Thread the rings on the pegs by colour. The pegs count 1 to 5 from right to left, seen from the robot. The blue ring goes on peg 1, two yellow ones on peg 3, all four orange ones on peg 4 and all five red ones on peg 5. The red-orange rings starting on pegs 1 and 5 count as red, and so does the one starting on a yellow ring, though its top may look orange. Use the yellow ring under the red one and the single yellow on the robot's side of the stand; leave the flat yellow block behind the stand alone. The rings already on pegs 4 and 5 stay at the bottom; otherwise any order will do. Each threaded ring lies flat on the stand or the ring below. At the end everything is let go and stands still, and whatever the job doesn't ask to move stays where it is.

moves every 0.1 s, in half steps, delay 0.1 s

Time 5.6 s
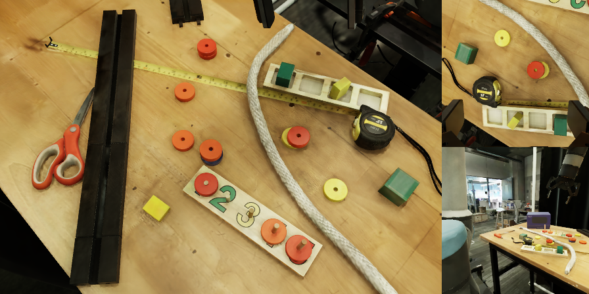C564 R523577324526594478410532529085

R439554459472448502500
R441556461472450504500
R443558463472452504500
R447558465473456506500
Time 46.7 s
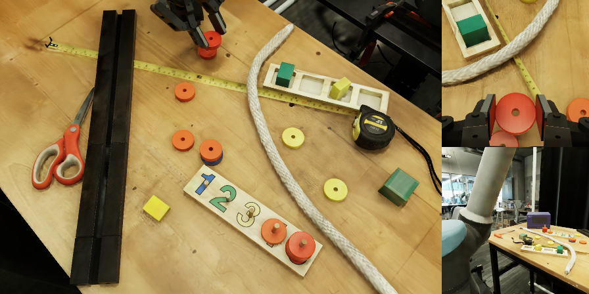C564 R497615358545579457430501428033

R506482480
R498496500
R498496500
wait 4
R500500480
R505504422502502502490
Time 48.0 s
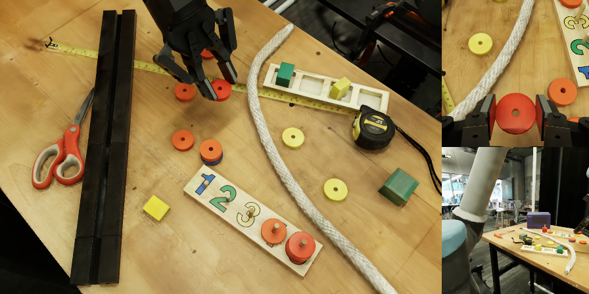C564 R503614319541581458429500429033

R621508243496500496490
R616504293496498496490
R586504367
R541504441
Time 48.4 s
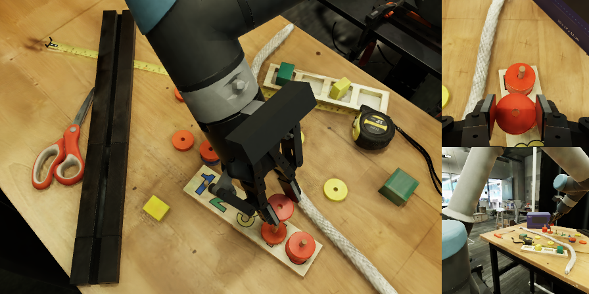C564 R523613280543579457430499429033

R511506487
R500508502
R500508502
R500508502
R500508502
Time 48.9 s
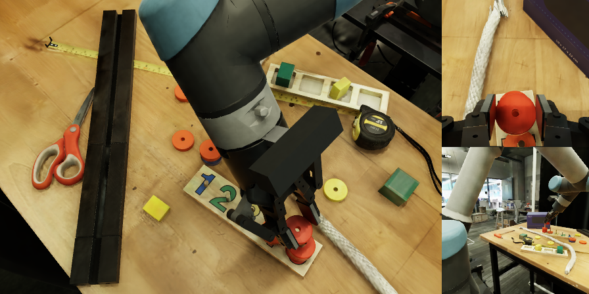C564 R524614278543579457430500429033

R500506502
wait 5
R506502495
R517508483
R522510480
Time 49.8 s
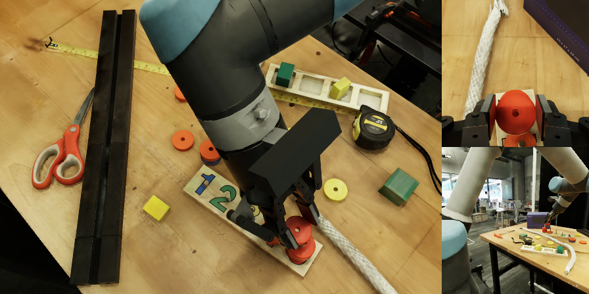C564 R524614278543579457430500429033

R515506485
R506500495
R504500496
R502500496
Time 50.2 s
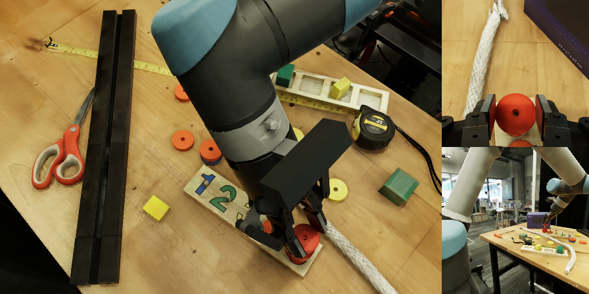C564 R526615276543579457430500429033

R502498496
R502498498
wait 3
R500500500
hold
R500502498
hold
R500504500
R500504500
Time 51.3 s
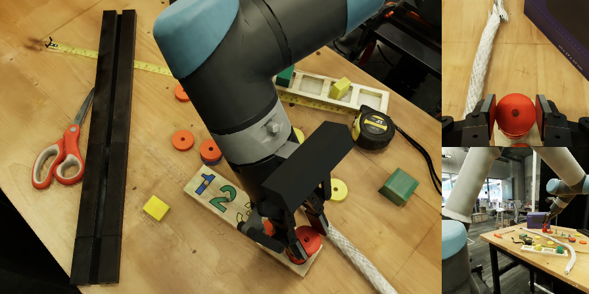C564 R527616275543579457430500429033

R500506500
R500506500
R500508502
R500508502
R500508502
R500506502
R500506502
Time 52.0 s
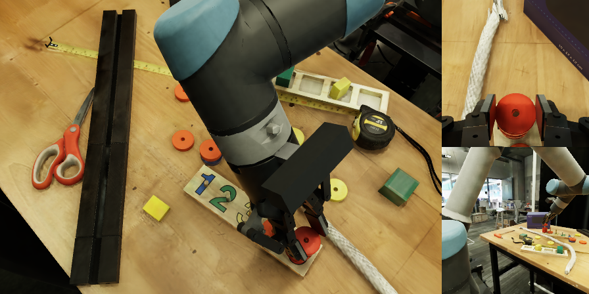C564 R527616275543579457430500429033

R500504502
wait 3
R500504500
R500506500
R500508500
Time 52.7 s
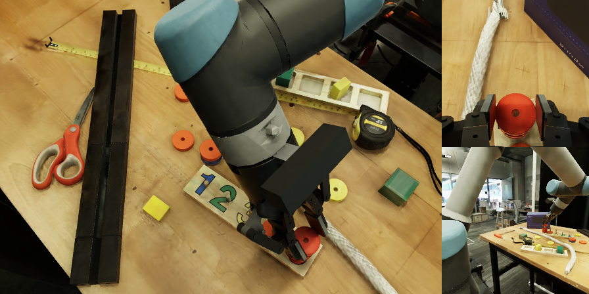C564 R527617275543579457430500429033

R500508500
R500508500
R500506500
R500506500
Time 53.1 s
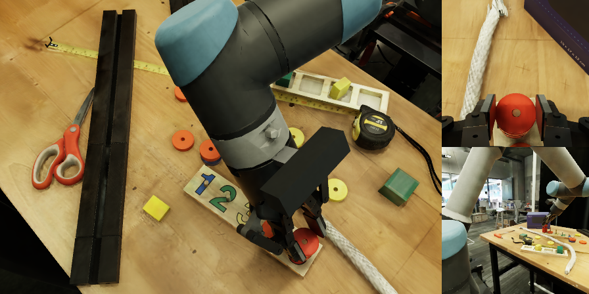C564 R527618275543579457430500429033

R500506500
R500506500
R500506500
R500506500
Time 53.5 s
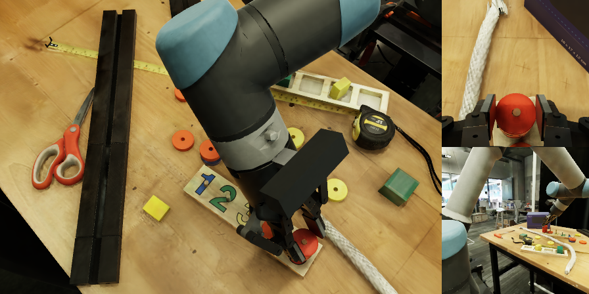C564 R527620275543579457430500429033

R500506500
R500504500
R500506500
R502504500
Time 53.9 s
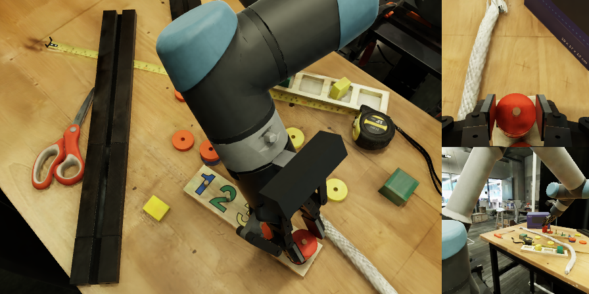C564 R527620275543579457430500429033

hold
hold
hold
hold
R500498500500500498514
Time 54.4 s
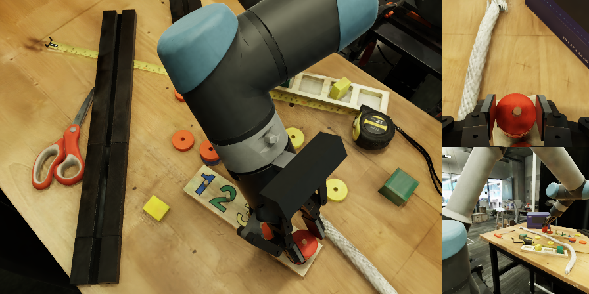C564 R527621275543579457430500429033

R500498500500500498513
R500498500498500500513
R498498500
R498486500
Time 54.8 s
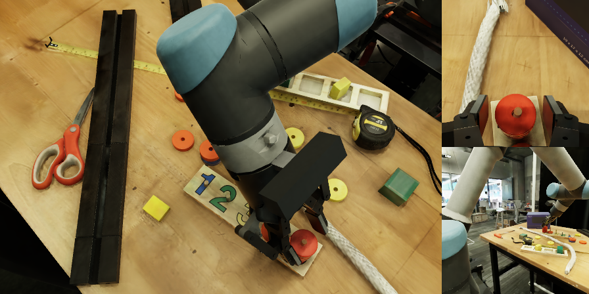C564 R527621275544579457430500429046

R498474500
R498462500
R498456500
R498466500
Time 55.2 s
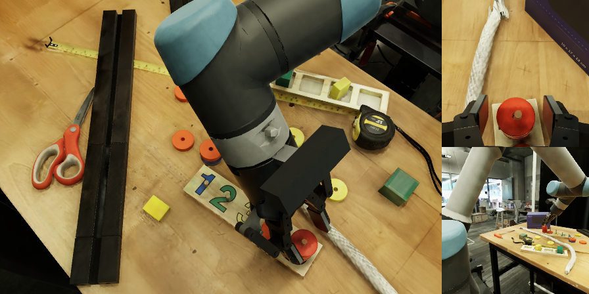C564 R527616275544579457430500429046

R498482500
R498494500
R498494500
R498494500
R498494500
R498496500
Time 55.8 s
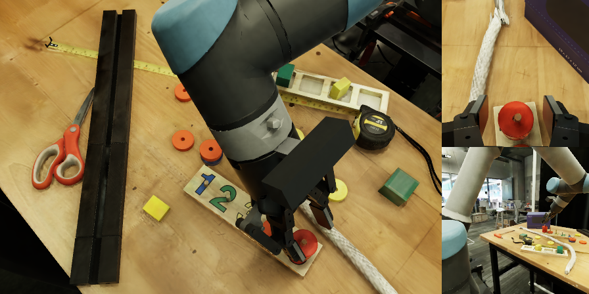C564 R527614275544579457430500429046

hold
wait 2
R482502519
R436512571504502502500
R381522648506502505500
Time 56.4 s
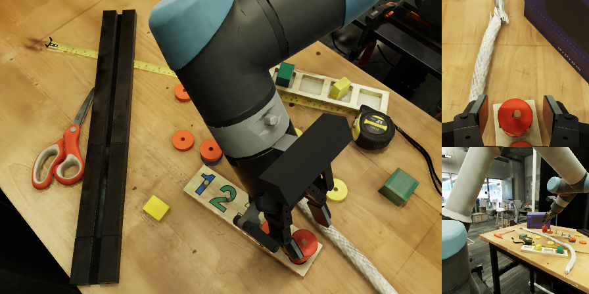C564 R525614278544579457430500429046

R344532725506502505500
R341536783
R403526694
R424524708
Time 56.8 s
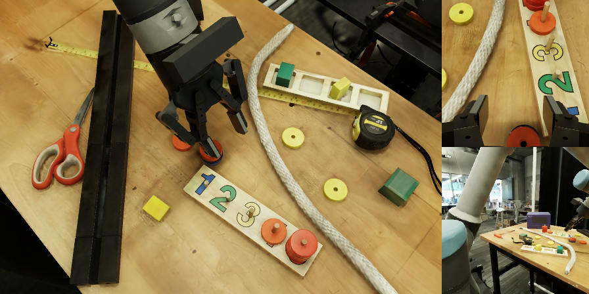C564 R499618317541581458429499429046

R440522732500498496500
R448518704
R473514674498498496500
R489512654496500496500
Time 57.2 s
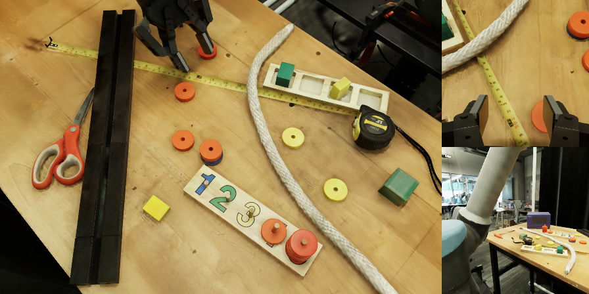C564 R489621354542580458430500429046

R491512654
R500508568
R501506516
R502506500
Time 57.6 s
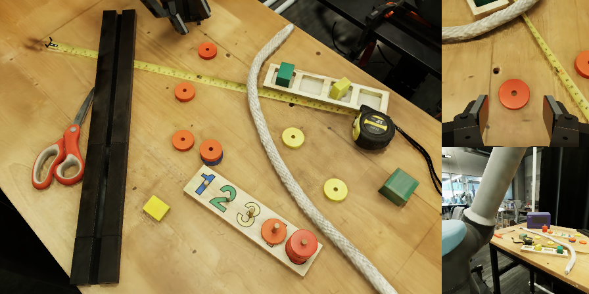C564 R487621373543579457430500429046

R502506500
R502506500
R502506500
R502504500
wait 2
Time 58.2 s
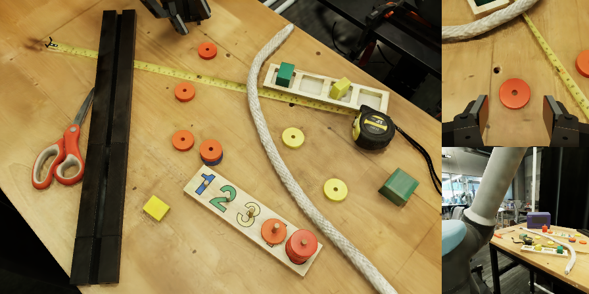C564 R488622374544579457430500429046

hold
R506510497
R511516493
R511516491
R509514491
R509514491
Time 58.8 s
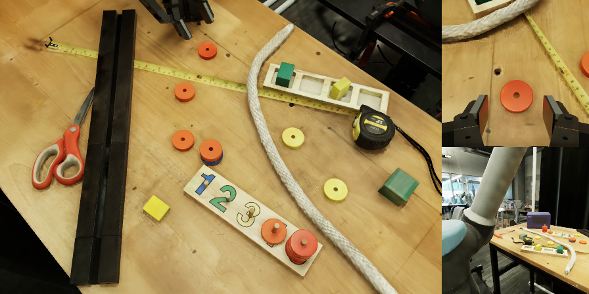C564 R489624373544579457430500429046

R509516489
R509514489
R507512491
R507510493
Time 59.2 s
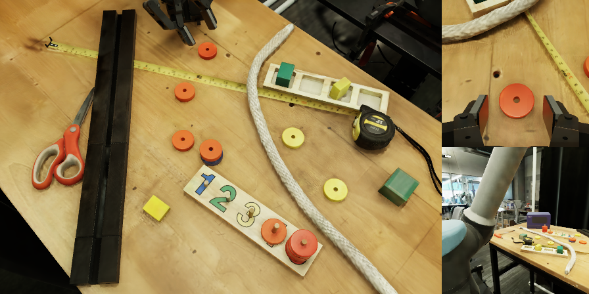C564 R490627372544579457430500429046

R505510492
R505510492
R505508492
R505506492
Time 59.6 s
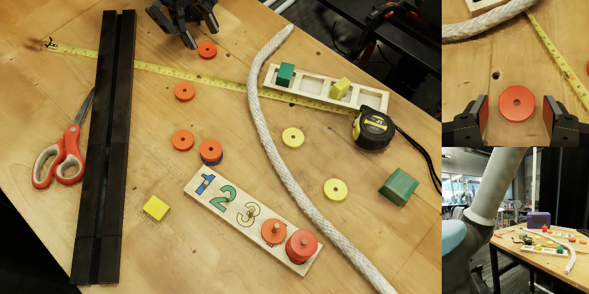C564 R491629371544579457430500429046

R505506492
R505506492
R505506494
R505506494
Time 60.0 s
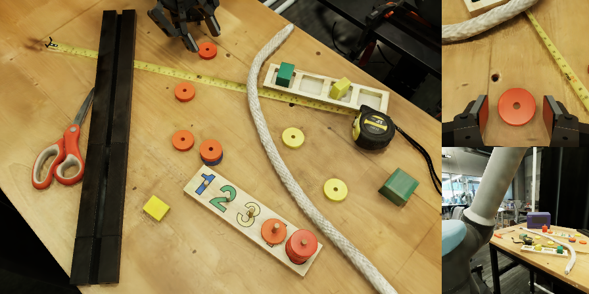C564 R492629370544579457430500429046

R503506494
R503506494
R503504494
R505504494
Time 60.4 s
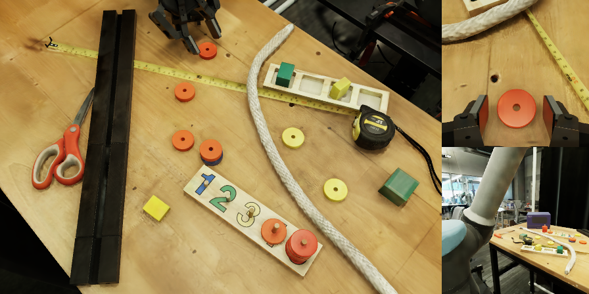C564 R492630370544579457430500429046

R505504494
R505506494
R503504494
R503504494
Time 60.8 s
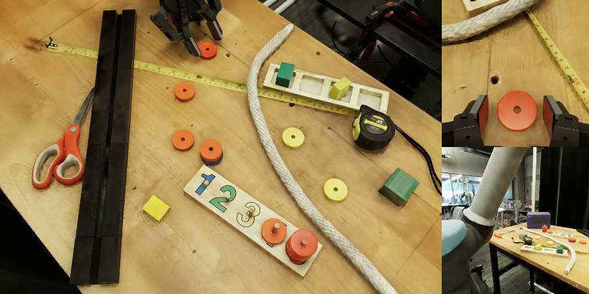C564 R493631369544579457430500429046

R502504496
R502502496
R500502496
hold
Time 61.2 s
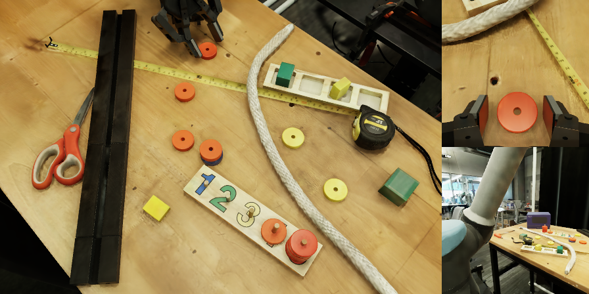C564 R493632369544579457430500429046

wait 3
R500500500498500500474
R500500500498500500474
R500500500500500500477
R500500500500500500487
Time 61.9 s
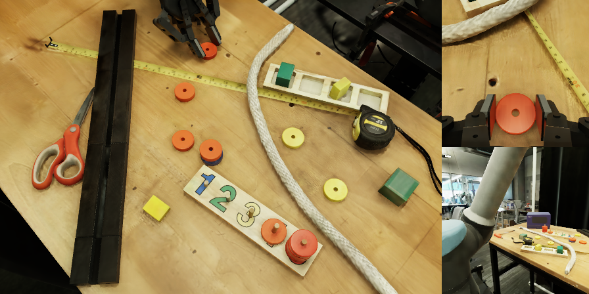C564 R493632368544579457430500429033

R500500500500500500487
R500500502500498500487
hold
hold
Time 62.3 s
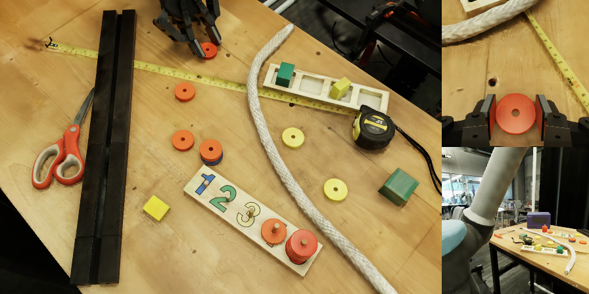C564 R493632369544579457430500428033

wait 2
R500496500
R500492500
R500484500
R498478500
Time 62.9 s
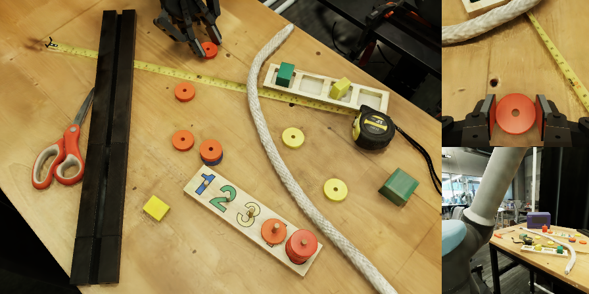C564 R493631368544579457430500428033

R498464500
R498456500
R509442469
R519434437
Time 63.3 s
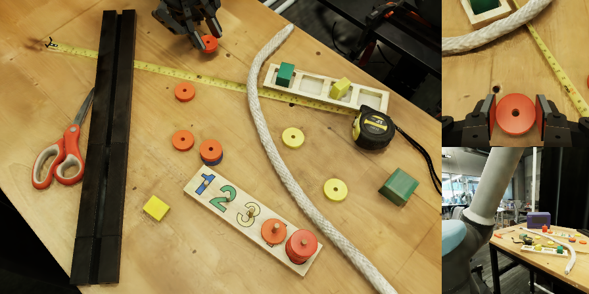C564 R494626368545579457430501428033

R528428412
R528428412
R519452443
R506476476
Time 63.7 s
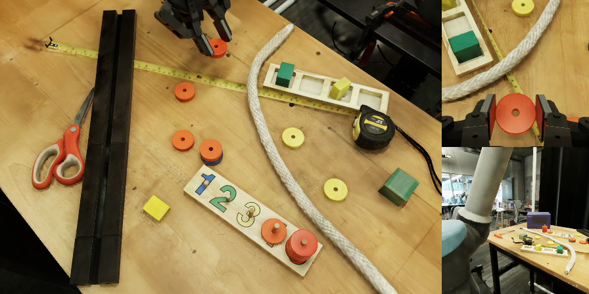C564 R498615354545579457430501428033

R500494500
R500494500
R500496500
R500496500
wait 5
R500502480
R503504424502500502490
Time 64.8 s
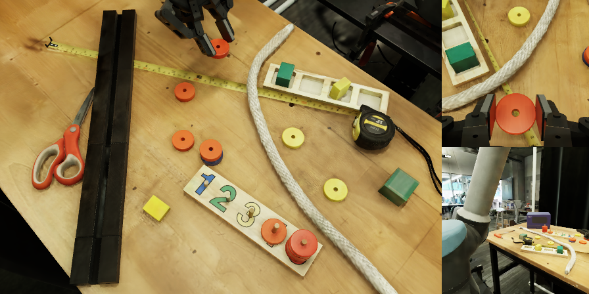C564 R499613352544579457430500428033

R513508349504502502490
R535512282
R562512244
R591508233
